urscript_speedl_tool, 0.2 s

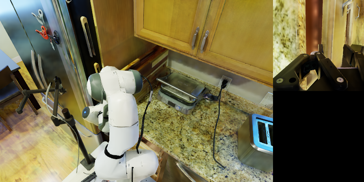R -162 1088 730, 40 87 29, -54 48 -69, 38. Camera 1051, -1 70 71, 100 1 0

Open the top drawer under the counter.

speedl(in_tool([-0.009, -0.006, 0.067, 0.00, 0.00, 0.00]), a=5)
rq_move(140)
